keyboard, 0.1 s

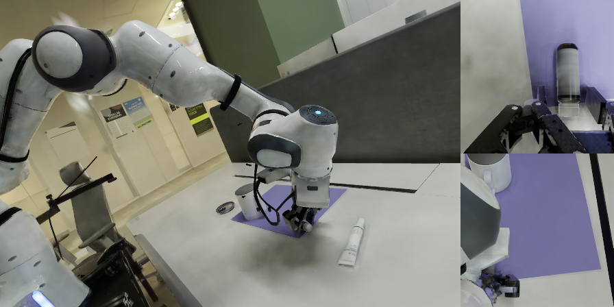R 54 387 634, -26 87 43, 87 2 49, 49. Camera 407, -8 19 98, 92 39 0

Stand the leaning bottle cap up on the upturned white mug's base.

> r1 s1
